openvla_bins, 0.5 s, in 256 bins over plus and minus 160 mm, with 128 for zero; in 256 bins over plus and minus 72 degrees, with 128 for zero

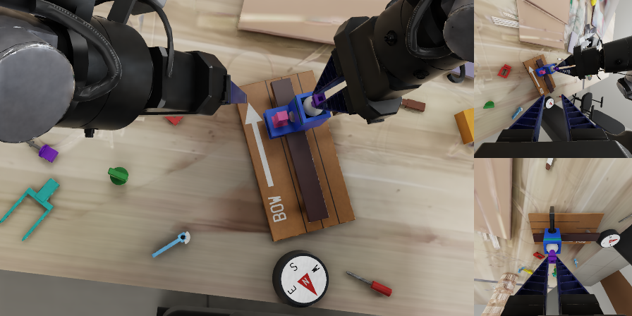R 110 -77 743, -37 22 90, 25 96 -13, 16. L -12 -64 602, 56 -4 82, 83 3 -56, 37. Camera 847, 12 -16 -98

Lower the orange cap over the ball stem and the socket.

131 127 120 128 128 128 76 128 128 128 128 128 128 92
